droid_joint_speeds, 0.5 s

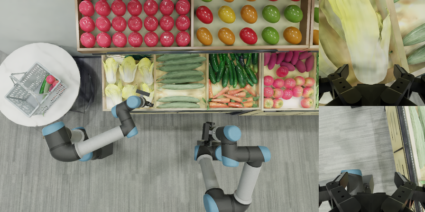R joints -180 -128 92 -52 -75 -80, 147 -323 489, -3 26 -96, 98 -16 -8, 85. L joints -245 -83 95 -115 -87 -45, 382 54 291, 15 -18 -97, -34 -93 12, 85. Camera 162 -51 1651, 14 0 -99, 0 -100 0

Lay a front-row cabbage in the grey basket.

[0.00, 0.00, 0.00, 0.00, 0.00, 0.00, 0.00, 0.00, 0.02, 0.00, 0.00, 0.01, 0.00, 0.00]
